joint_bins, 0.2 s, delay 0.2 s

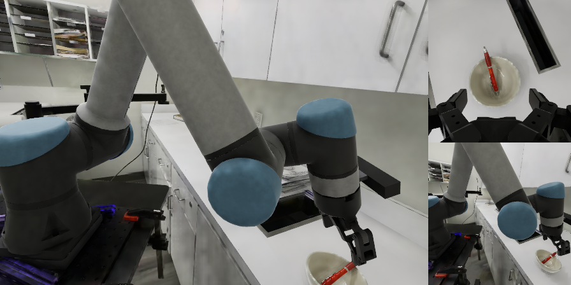R joints -201 -64 119 -165 -76 -24, 620 -24 180, 40 12 -91, 12 -99 -8, 85. Camera 338 -369 490, 1 95 -32, 100 1 7

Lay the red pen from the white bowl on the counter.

128 136 128 117 130 121 255
